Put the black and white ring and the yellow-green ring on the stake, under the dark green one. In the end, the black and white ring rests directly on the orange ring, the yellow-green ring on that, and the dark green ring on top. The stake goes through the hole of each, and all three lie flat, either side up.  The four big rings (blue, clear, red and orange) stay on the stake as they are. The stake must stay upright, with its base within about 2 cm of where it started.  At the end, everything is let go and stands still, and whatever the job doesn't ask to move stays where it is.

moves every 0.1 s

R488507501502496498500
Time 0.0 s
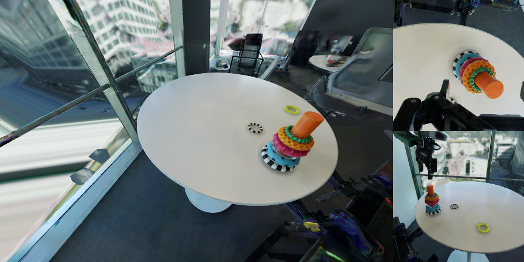C547 R589530307486597480420477444087e654436217

R476514503505492497500
R459526505511484494500
R449537507516476491500
R451542507516475491500
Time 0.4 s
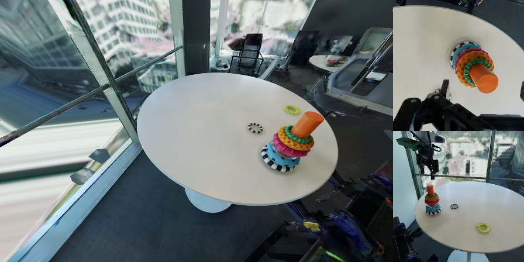C547 R578536308493599489428488431087e650435221

R457544506515477492500
R474536506510484495500
R488528506506490497500
R498516505503495499500
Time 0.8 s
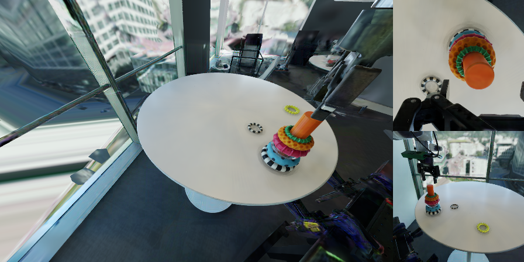C547 R569547308500600498439498421087e644434227

R502507504502497500500
R502501503502497500500
R503499503502497500500
R503499502502498500500
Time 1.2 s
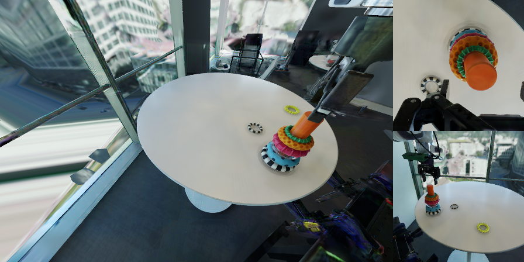C547 R568548309500600498440499420087e643434228

R503499502502498500500
R503500501
R503500500
R502499500
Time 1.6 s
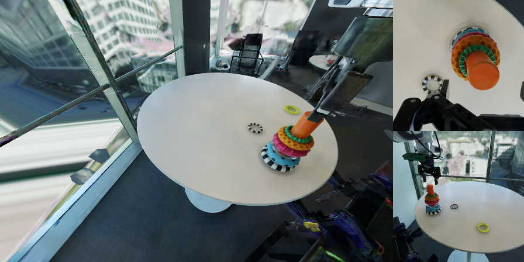C547 R569548309500600500441500419087e643434228

R502499499
R501498500
R501499500
hold
